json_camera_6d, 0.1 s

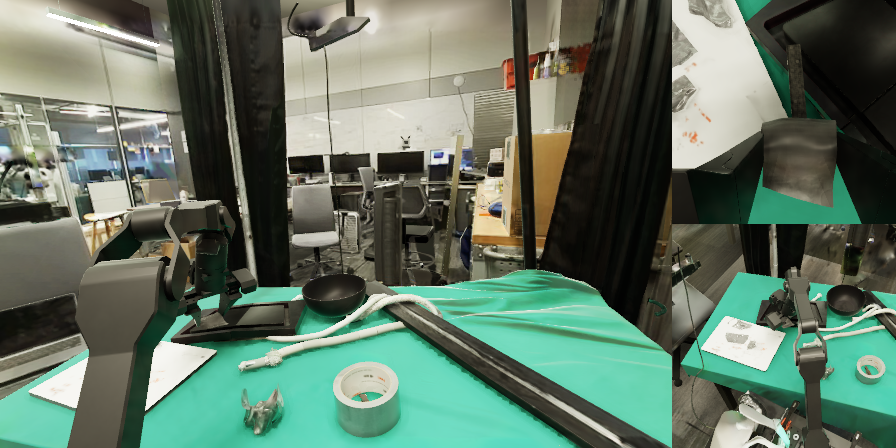R -272 201 645, -21 88 42, 72 -15 67, 41. Camera 397, -5 -98 -21
{"arm": {"position": [-0.272, 0.201, 0.645], "rotation": [-0.657, -0.448, 0.607, 0.724, -0.147, 0.674], "gripper": 0.041}}

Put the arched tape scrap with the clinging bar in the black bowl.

{"arm": {"position": [-0.186, 0.166, 0.696], "rotation": [-0.375, -0.612, 0.696, 0.921, -0.164, 0.352], "gripper": 0.035}}
